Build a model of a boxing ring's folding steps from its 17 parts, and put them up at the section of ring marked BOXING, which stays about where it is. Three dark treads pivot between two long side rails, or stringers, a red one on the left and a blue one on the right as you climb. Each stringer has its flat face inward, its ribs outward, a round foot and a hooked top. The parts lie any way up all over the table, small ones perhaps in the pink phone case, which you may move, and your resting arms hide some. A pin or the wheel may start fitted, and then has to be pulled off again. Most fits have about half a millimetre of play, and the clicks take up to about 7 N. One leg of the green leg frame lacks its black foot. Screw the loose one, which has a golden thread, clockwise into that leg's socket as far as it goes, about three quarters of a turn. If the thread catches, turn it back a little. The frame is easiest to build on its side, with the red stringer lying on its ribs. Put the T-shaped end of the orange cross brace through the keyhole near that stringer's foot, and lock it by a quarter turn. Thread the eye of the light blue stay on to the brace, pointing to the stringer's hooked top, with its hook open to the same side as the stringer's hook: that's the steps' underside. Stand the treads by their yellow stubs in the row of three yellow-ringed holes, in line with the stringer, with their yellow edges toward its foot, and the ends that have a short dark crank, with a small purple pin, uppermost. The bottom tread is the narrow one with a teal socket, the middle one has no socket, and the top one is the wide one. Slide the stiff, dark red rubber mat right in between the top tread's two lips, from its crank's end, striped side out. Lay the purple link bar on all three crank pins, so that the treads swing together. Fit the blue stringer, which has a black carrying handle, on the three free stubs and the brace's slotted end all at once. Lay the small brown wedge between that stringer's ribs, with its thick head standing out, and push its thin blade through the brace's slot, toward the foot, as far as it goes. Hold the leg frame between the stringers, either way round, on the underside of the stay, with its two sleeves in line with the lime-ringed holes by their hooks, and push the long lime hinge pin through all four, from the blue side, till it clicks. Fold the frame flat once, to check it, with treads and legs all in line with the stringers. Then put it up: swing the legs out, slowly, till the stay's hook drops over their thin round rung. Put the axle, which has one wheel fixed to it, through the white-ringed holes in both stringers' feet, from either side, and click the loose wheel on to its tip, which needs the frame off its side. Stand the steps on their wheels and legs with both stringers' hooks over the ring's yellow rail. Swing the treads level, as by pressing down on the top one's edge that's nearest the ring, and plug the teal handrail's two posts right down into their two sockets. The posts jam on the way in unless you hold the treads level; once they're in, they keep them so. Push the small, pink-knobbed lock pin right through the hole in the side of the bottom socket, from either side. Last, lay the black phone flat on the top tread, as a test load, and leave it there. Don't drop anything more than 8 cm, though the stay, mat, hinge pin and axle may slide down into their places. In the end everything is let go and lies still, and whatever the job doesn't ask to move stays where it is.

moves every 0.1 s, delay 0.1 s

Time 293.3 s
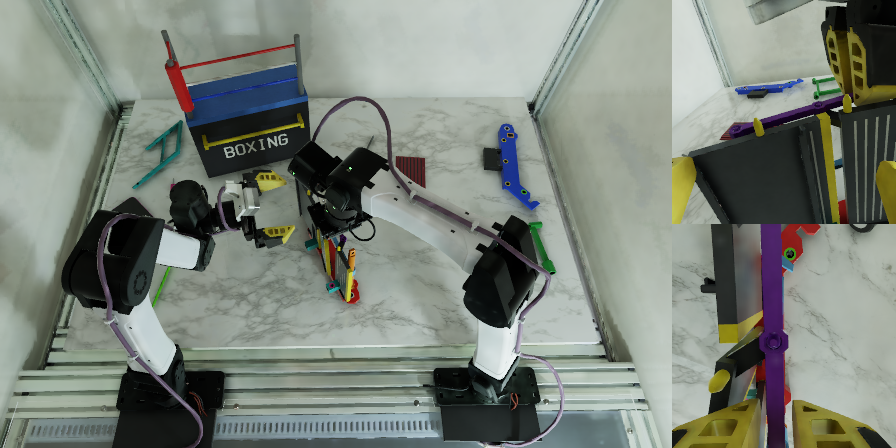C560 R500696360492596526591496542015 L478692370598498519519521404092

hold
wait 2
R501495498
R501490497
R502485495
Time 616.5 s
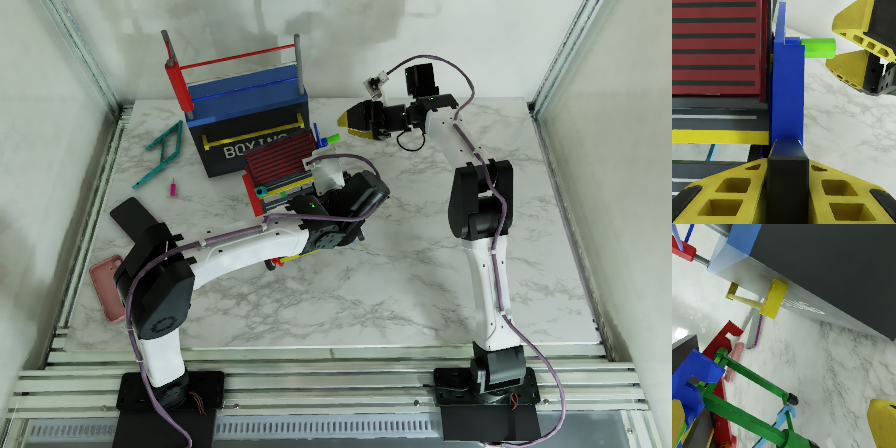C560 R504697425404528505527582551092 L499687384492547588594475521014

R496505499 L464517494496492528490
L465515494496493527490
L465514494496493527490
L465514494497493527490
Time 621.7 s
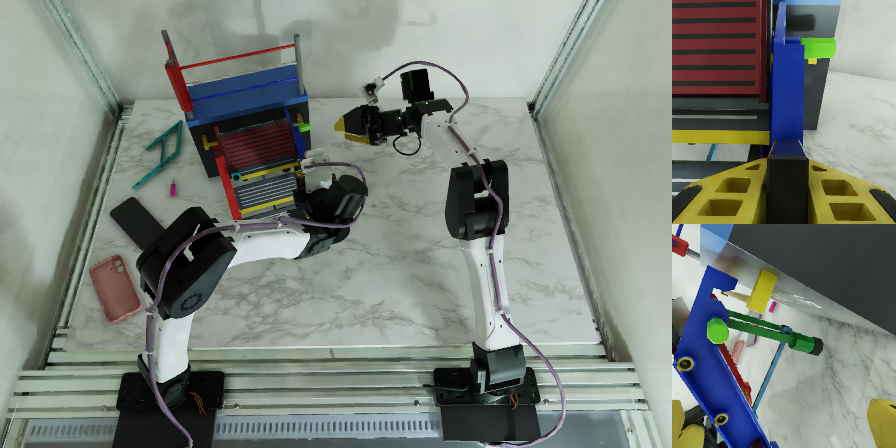C560 R502700424404528503526583549092 L485697398470524592595501531014

L500497500
L500497500
L500497500
L500498500
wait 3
L500499502
L500499505501501499490
L500502505
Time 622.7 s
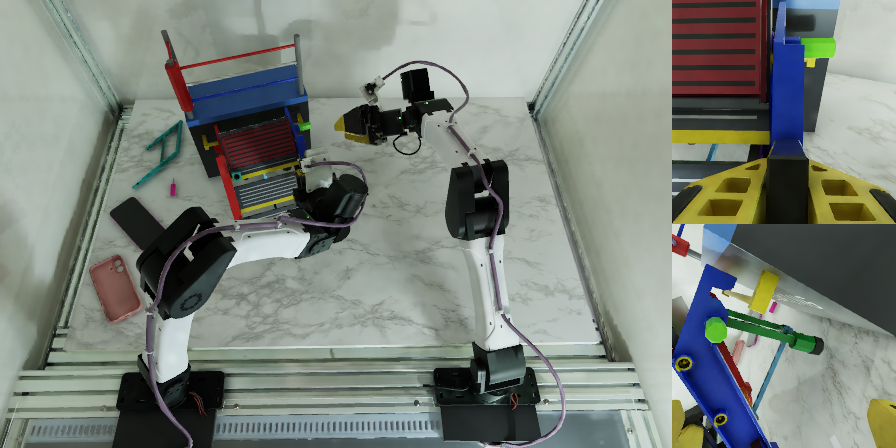C560 R502700424404528503526583549092 L485696398470524592595500531014

L498505505
L497510504
L496515503
L497518502
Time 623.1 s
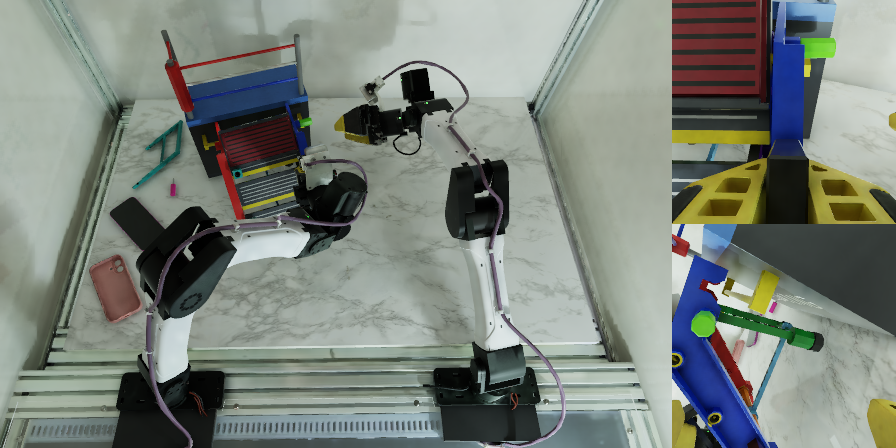C560 R502700424404528503526583549092 L486695399471522593595497530014

L497522501497501502490
L496525500497501502490
L496525500497501502490
L495526499497501502490
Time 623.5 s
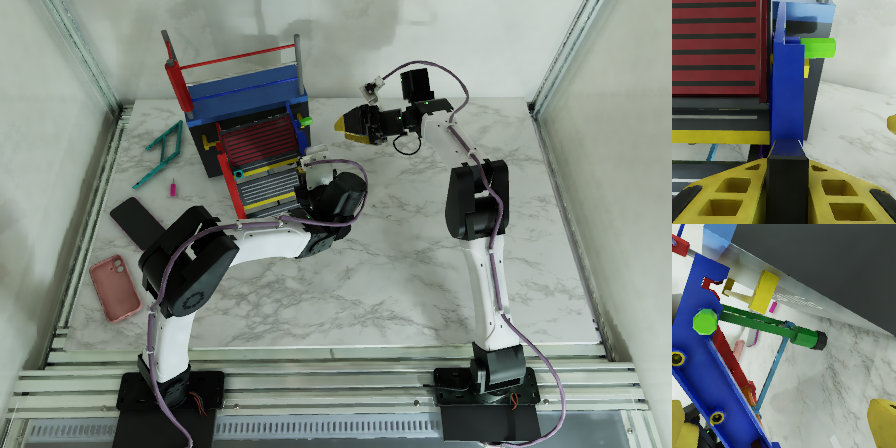C560 R502700424404528503526583549092 L486695400471521593595495531014

L494528499496501503490
L493530498495501504490
L492531498495501505490
L492529497495501505490
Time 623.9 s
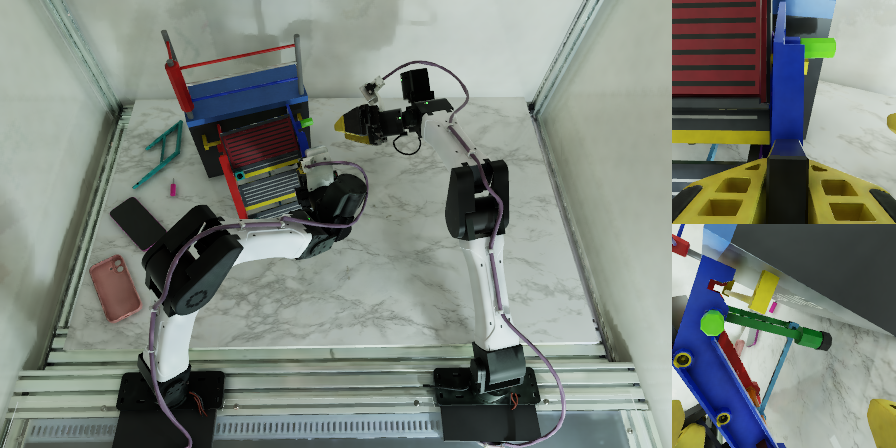C560 R502700424404528503526583550092 L486697400471521593595495531014

L492526497495501504490
L493523498495501504490
L493522498495501503490
L493522498495501503490
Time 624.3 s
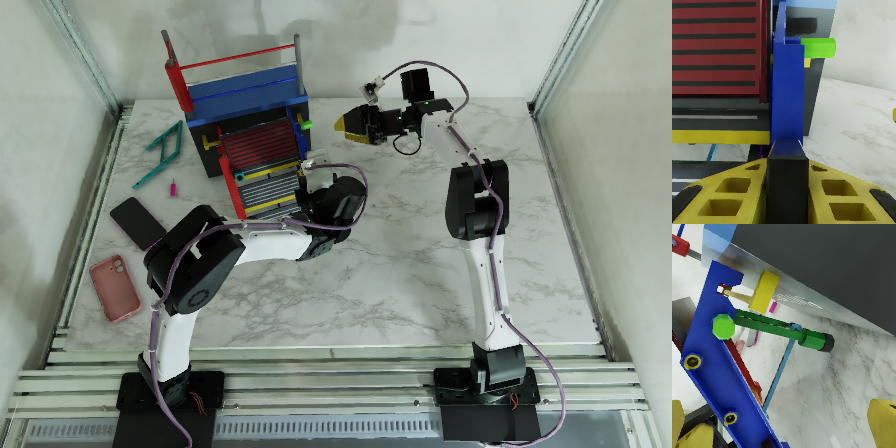C560 R502700424404528503526583550092 L486698400471521593595496531014

L494522498495501503490
L494520498496501503490
L497515498497500502490
L499508499
